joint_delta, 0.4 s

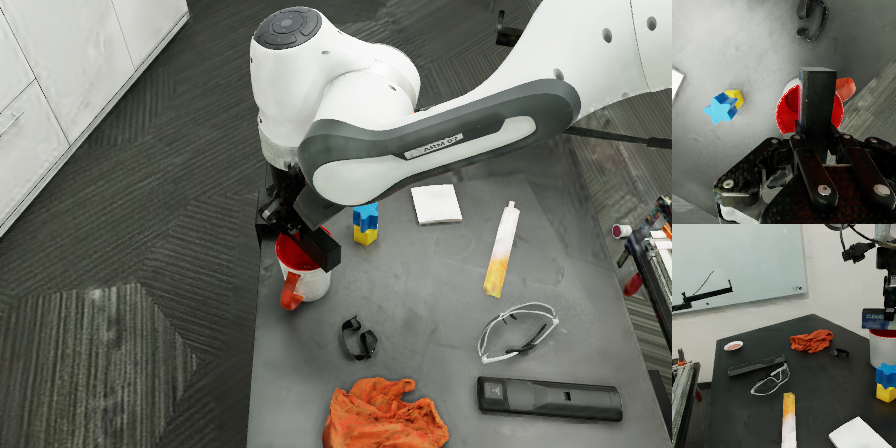R joints -5 35 -13 -87 6 121 33, 680 -180 159, -1 -1 -100, 78 63 -1, 28. Camera 660 328 869, -3 -58 -81, -100 5 0

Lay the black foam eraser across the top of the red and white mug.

R495517505514507505493525
